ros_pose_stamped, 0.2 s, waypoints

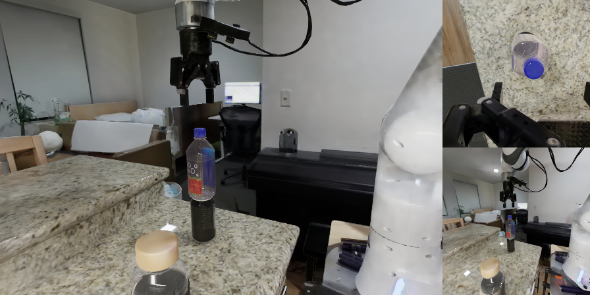R 439 -5 362, 0 0 -100, 19 98 0, 88. Camera 116 540 408, 42 -88 -24, -90 -43 -2
pose: {position: {x: 0.4393, y: -0.0055, z: 0.3617}, orientation: {x: -0.093, y: -0.996, z: -0.001, w: 0.002}}
gripper: {position: 0.0880}

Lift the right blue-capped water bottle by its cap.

finished: true
